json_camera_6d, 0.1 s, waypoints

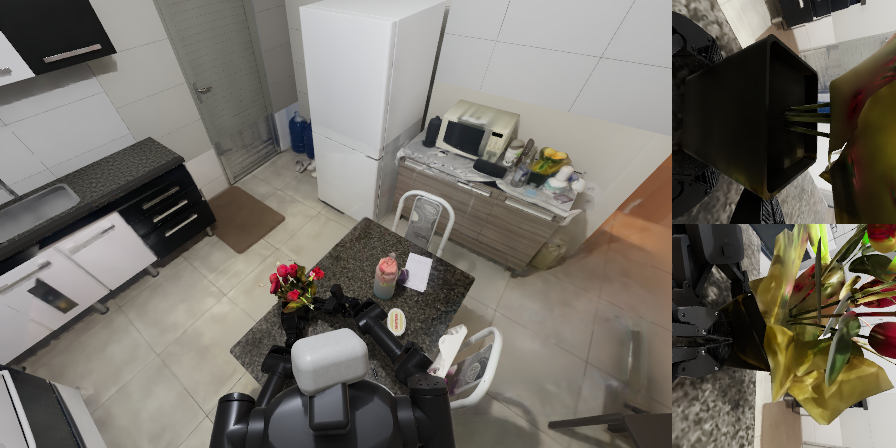R -132 376 1351, -86 3 52, 41 -57 71, 0. L -195 414 1404, -5 -42 91, 100 -7 2, 81. Camera 1328, -3 -67 -74
{"right": {"position": [-0.132, 0.376, 1.351], "rotation": [-0.316, -0.822, -0.474, 0.409, -0.569, 0.713], "gripper": 0.000}, "left": {"position": [-0.195, 0.414, 1.404], "rotation": [-0.059, -0.904, -0.423, 0.997, -0.075, 0.021], "gripper": 0.081}}

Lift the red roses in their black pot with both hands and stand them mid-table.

{"right": {"position": [-0.136, 0.376, 1.350], "rotation": [-0.316, -0.821, -0.476, 0.407, -0.570, 0.714], "gripper": 0.000}, "left": {"position": [-0.195, 0.417, 1.403], "rotation": [-0.058, -0.905, -0.420, 0.997, -0.073, 0.020], "gripper": 0.041}}
